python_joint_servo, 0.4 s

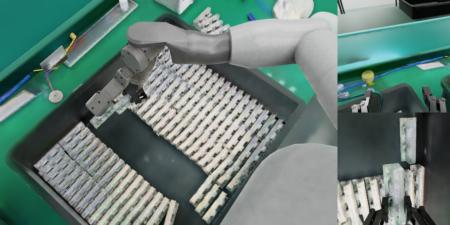R joints 53 44 -65 -89 -19 43 68, 492 -215 133, 26 5 -96, 96 -7 26, 22. L joints 12 27 -29 -125 -30 45 -25, 470 327 352, 93 -27 -24, -27 -96 1, 72. Camera 139 58 907, 27 -35 -90, -79 -62 0
right.servo_j([0.925, 0.772, -1.128, -1.559, -0.332, 0.748, 1.194])
right.gripper.move(0.022)
left.servo_j([0.216, 0.476, -0.502, -2.189, -0.529, 0.785, -0.435])
left.gripper.move(0.072)

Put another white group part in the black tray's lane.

right.servo_j([1.006, 0.589, -1.256, -1.378, -0.267, 0.757, 1.143])
right.gripper.move(0.000)
